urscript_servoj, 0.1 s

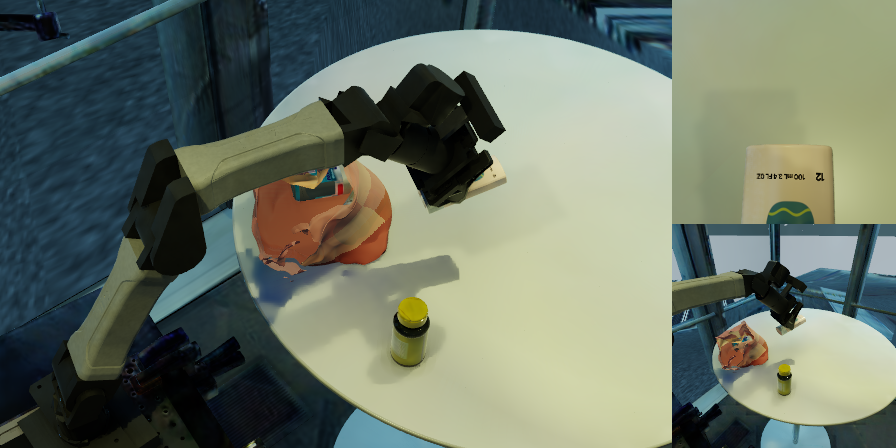R joints -14 123 124 -42 -2 11, 550 -120 177, 74 -15 -65, -33 -93 -16, 41. Camera -128 -673 1093, 42 50 -76, 77 -64 1
servoj([-0.2379, 2.1469, 2.1632, -0.7329, -0.0312, 0.1840])
rq_move(113)

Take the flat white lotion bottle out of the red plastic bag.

servoj([-0.2753, 2.2455, 2.2602, -0.7554, -0.0575, 0.1591])
rq_move(158)
